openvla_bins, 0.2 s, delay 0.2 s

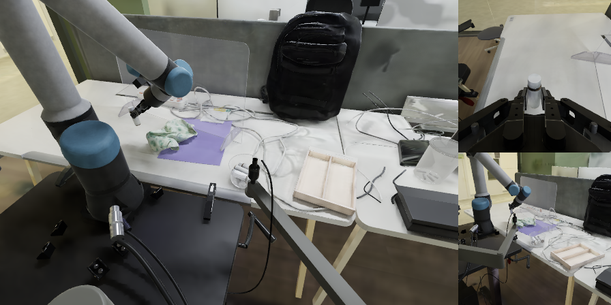R -363 -157 898, -75 37 55, 27 -59 76, 21. Camera 596, 0 -78 -63

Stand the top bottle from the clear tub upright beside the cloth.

127 142 140 129 128 128 0
